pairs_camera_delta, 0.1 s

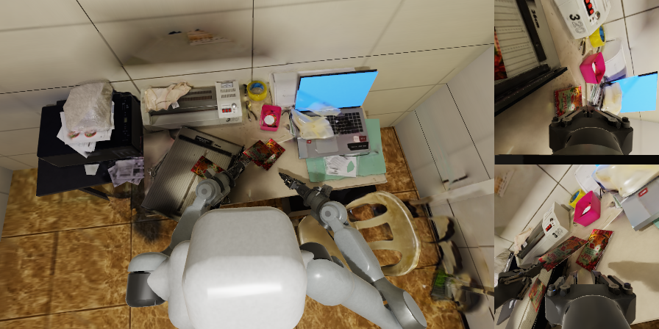R 161 46 1168, -54 -46 71, 71 20 67, 29. L 18 -27 1172, 56 -47 68, 37 -60 -71, 1. Camera 1232, 0 -32 -95

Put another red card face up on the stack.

R: position x=+0 y=+0 z=+0 grip=+1 | L: position x=+27 y=+10 z=+19 rotation rx=-3.0 ry=+1.4 rz=-1.0 grip=-1
